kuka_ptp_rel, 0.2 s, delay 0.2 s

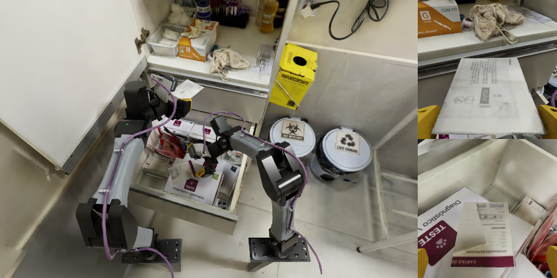R joints 28 111 77 -35 -55 -80, 302 80 -201, -20 82 -54, 91 36 20, 92. L joints -4 82 79 -15 31 10, 429 116 40, 77 -57 -28, -59 -81 1, 76. Camera -128 9 590, 56 1 -83, -1 -100 -2

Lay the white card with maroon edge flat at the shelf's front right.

R: PTP_REL {A1 0.04, A2 0.01, A3 0.16, A4 0.01, A5 0.06, A6 0.13}
R: GRIP(92.9)
L: PTP_REL {A1 -0.09, A2 0.03, A3 -0.05, A4 0.21, A5 -0.21, A6 -0.01}
L: GRIP(72.4)
